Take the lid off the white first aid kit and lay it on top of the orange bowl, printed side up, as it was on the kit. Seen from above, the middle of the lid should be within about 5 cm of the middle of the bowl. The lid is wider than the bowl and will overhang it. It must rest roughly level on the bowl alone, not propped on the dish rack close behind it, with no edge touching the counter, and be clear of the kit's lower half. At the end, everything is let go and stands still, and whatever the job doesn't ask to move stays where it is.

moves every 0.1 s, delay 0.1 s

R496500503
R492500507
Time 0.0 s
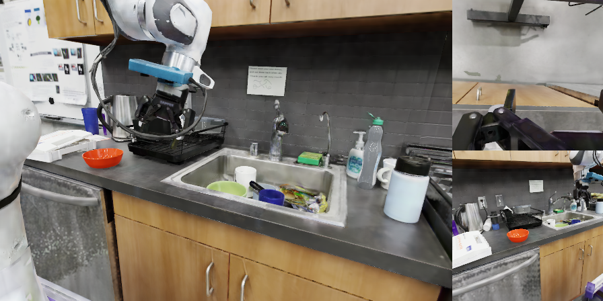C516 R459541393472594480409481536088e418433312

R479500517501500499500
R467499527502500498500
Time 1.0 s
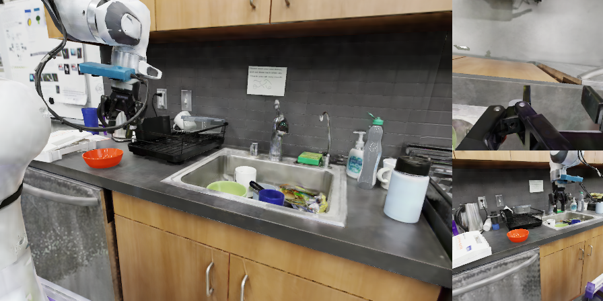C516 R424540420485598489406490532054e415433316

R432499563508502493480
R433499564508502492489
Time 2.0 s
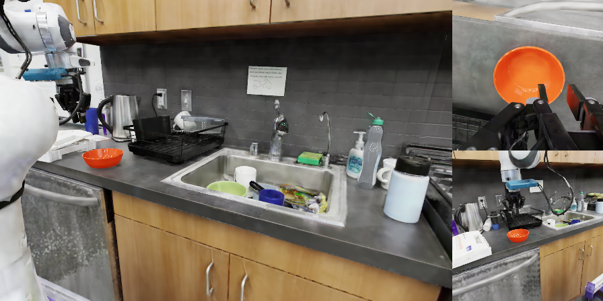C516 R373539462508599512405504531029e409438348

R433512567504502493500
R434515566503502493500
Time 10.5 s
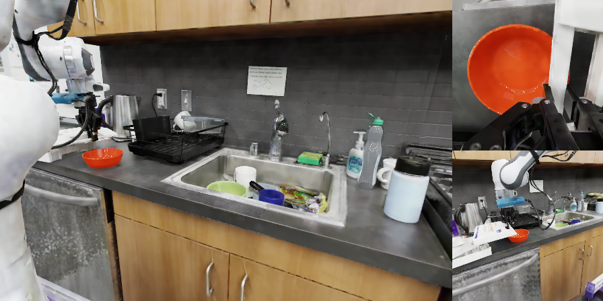C516 R378558474507600504414504550018e410447367

R502492497504500503490
R499492500504500503490
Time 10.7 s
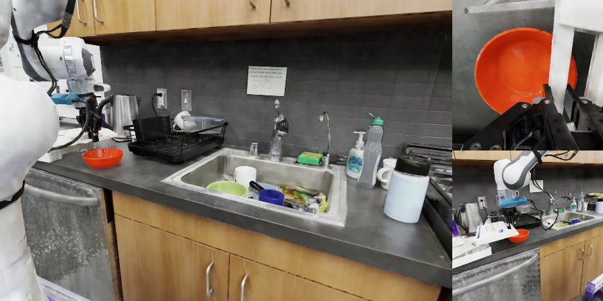C516 R379558473507600505414504550018e411446366

R498492502504500503490
R498492503504500503490
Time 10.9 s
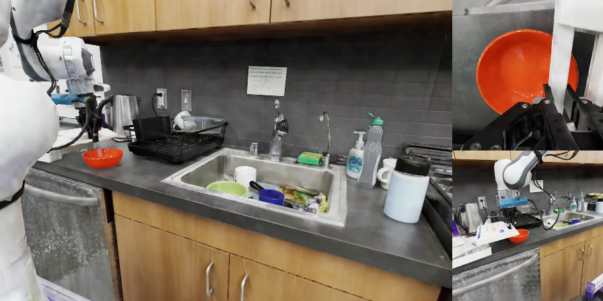C516 R379558472507600505414504550018e411446365

R499492503504500503490
R500492502503500502490
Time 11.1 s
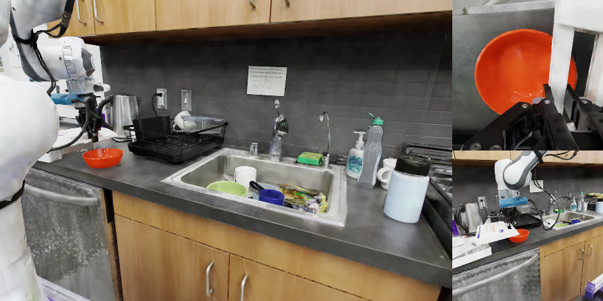C516 R379558473506600506414503550018e411446365

R500494500
R500496499
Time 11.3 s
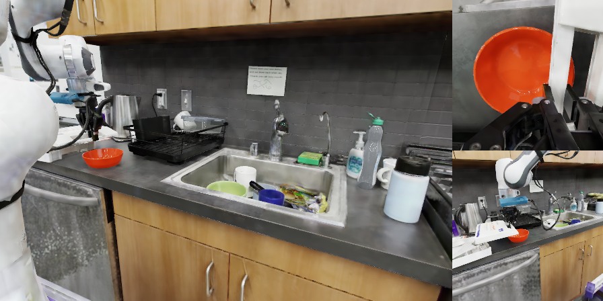C516 R379557473505600507414501550018e411445364

hold
R498501500
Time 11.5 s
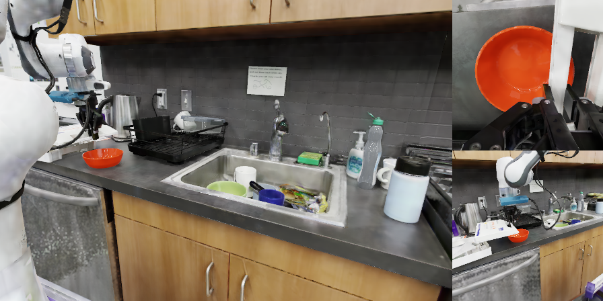C516 R379556473505600508414500550018e411445363

R498502501
R499502501
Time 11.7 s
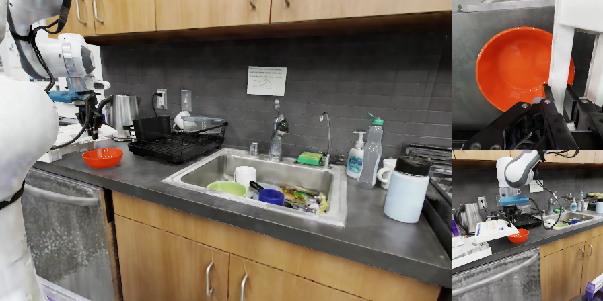C516 R379556472505600508414500550018e411444363

R499502502
R499502502
R499502502
R499502502
R499502502
R500502502
R500501502
R500501502
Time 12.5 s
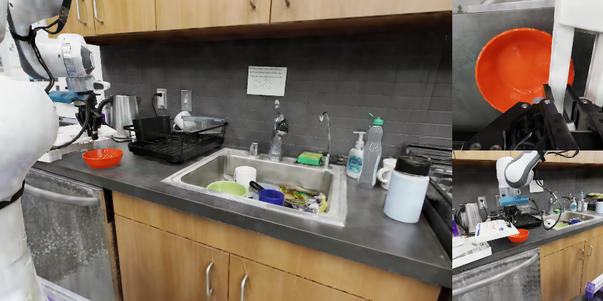C516 R379556472505600508414500550018e411445363

R499500502
R499500502
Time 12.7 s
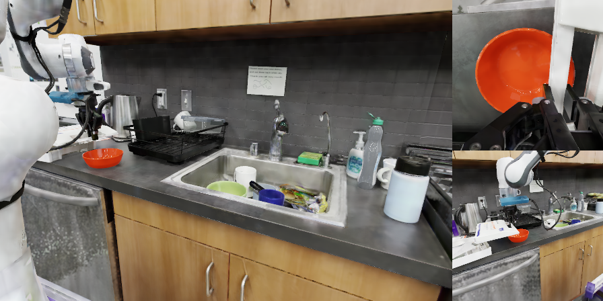C516 R379556472505600508414500550018e411445363

R499499502
R500499502
R500499502
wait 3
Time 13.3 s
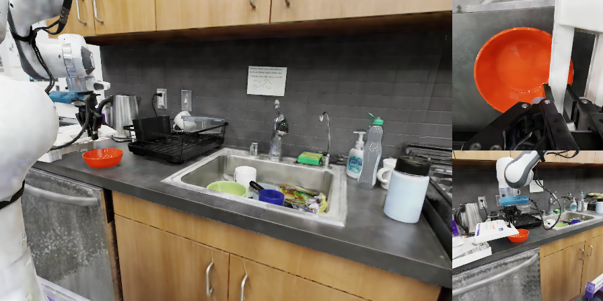C516 R378556473505600508414500550018e411445363

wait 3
R505500497
R509500494
R522502486
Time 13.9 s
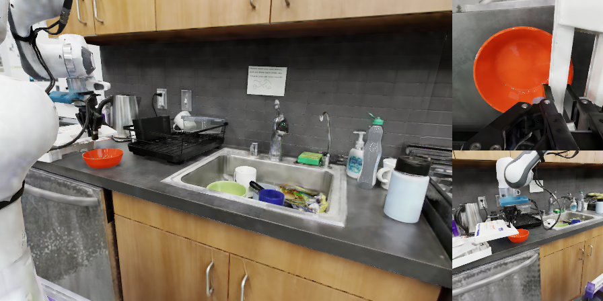C516 R379556473505600508414500550018e411445363

R534503478
R546504468
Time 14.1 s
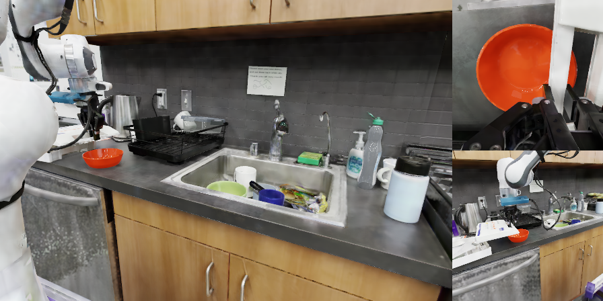C516 R381557473505600508414500551018e412445363

R554502460
R558500455
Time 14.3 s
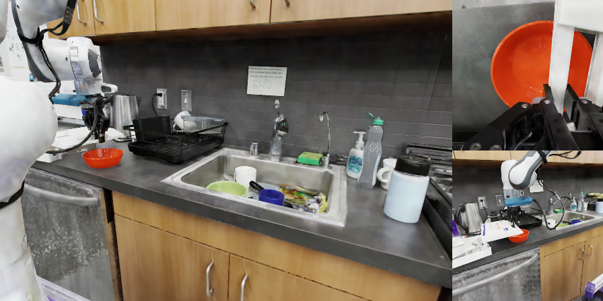C516 R387559471505600507414501550018e413444362

R559498452
R553502454
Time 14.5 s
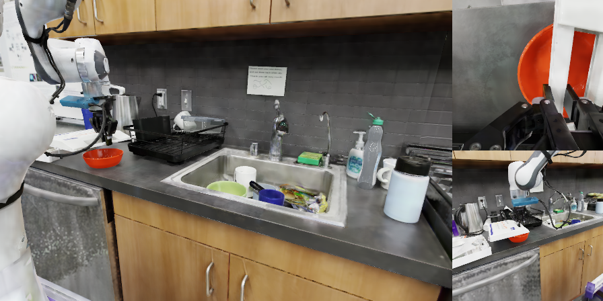C516 R396560466505600506414501551018e415442358

R546506456
R532513464
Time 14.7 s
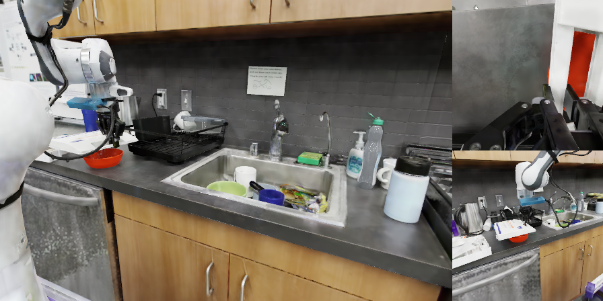C516 R404561462505600506414501551018e416440354

R521519472
R511519479
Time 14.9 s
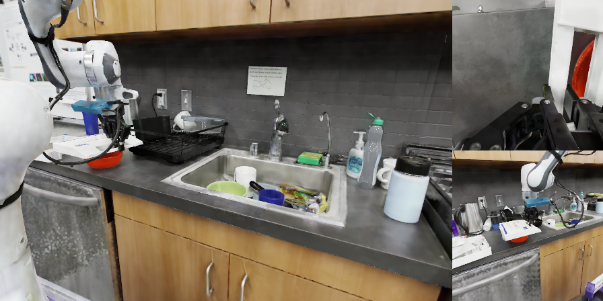C516 R409563458505600507414501551018e417439352

R505517485
R503515490
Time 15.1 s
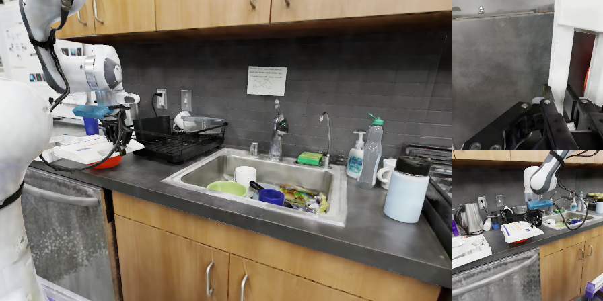C516 R410566456505600507414501551018e417439351

R502516493
R503517495
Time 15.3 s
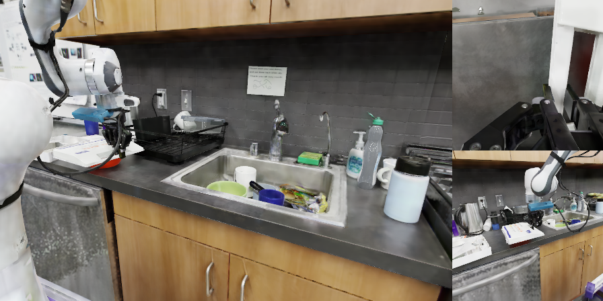C516 R410568455505600507414501551018e417439352

R504518495
R504516495
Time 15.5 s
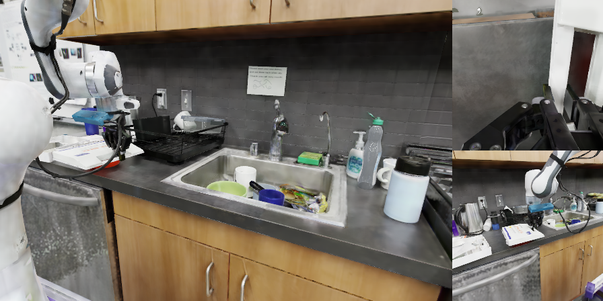C516 R410570455504600507414500551018e417439353

R504514495
R504509495
